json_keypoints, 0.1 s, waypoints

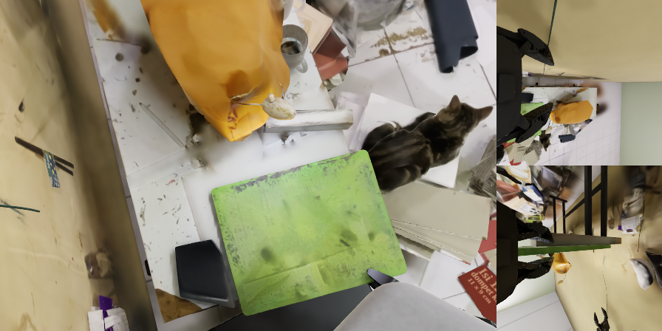R 139 -199 9, 88 47 7, -7 -3 100, 37. L 485 228 660, 57 -9 -82, -16 -99 0, 92. Camera 212 38 1029, 23 -11 -97, -45 -89 0
{"right": {"points": [34.1, -255.6, 0.1, 141.2, -197.7, -19.4, 137.5, -199.7, 37.2]}, "left": {"points": [416.6, 239.4, 758.0, 476.2, 172.9, 660.1, 493.7, 283.9, 659.9]}}

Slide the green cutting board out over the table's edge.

{"right": {"points": [38.9, -252.5, 1.1, 146.2, -195.1, -18.9, 142.7, -196.9, 38.0]}}
